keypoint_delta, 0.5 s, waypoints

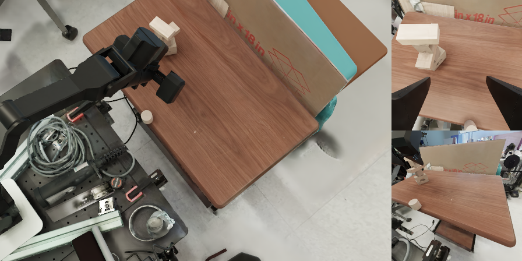R -84 990 439, 38 80 47, 77 1 -64, 81. Camera 1115, 0 96 27, 100 0 0

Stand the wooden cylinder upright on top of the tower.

R459570406504496507510494500
